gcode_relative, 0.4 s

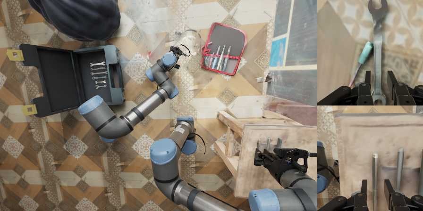R 193 -534 555, 0 0 -100, 11 -99 0, 26. L 548 -92 31, 0 0 -100, -37 -93 0, 25. Camera 470 -143 1175, -21 9 -97, 10 -99 -12

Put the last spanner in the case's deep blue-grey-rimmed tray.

T1 G91 G1 X0.0 Y0.0 Z0.0 A0.0 B0.0 C0.0 S25.9
T2 G91 G1 X-0.1 Y0.2 Z-13.0 A-0.2 B-0.1 C0.0 S0.5
